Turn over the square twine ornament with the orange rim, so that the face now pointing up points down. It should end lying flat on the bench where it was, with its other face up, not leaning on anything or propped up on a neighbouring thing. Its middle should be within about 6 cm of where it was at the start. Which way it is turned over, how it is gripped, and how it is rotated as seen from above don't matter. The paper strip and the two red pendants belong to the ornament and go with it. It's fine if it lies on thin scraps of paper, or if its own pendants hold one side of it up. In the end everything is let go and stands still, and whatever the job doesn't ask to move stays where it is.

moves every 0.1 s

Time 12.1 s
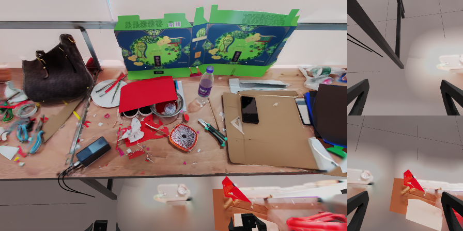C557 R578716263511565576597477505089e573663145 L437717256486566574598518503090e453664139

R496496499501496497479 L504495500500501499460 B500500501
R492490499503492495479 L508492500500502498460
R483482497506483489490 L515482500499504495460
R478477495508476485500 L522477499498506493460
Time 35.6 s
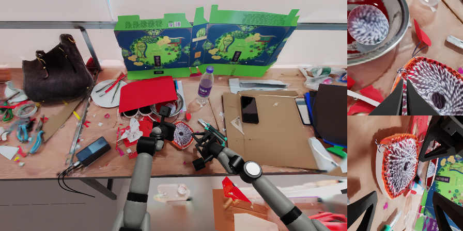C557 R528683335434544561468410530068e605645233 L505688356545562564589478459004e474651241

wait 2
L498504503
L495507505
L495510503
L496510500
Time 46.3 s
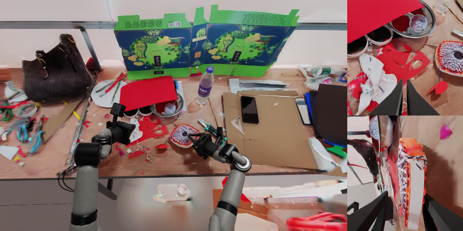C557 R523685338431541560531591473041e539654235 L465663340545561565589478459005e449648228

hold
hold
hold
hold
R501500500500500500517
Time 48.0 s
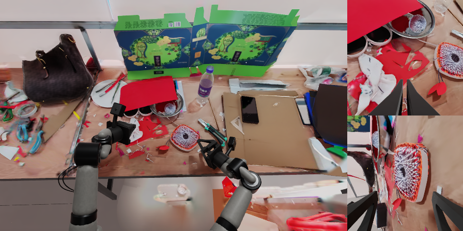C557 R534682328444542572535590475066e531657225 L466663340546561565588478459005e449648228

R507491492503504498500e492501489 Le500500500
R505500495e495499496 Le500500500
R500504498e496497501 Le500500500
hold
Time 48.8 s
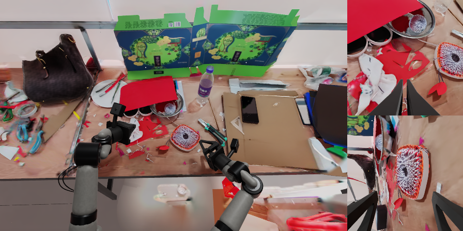C557 R535681327447541574536590475066e528657223 L466663340545561565588478459005e449648228

hold
hold
hold
hold
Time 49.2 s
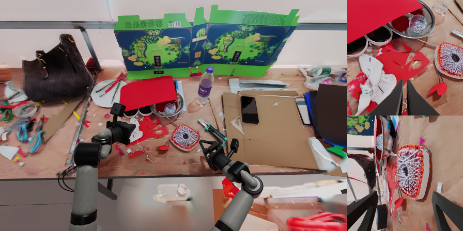C557 R535681327447541574536590476066e528657223 L466663340545561565588478459005e449648228

hold
hold
hold
hold
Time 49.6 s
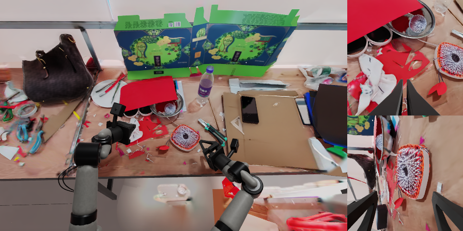C557 R535681327447541574536590476066e528657223 L466663340545561565588478459005e449648228

hold
hold
hold
hold
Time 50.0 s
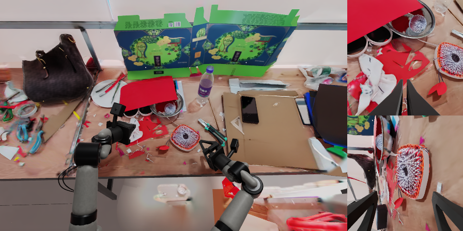C557 R535681327447541574536590476066e528657223 L466663340545561565588478459005e449648228

done
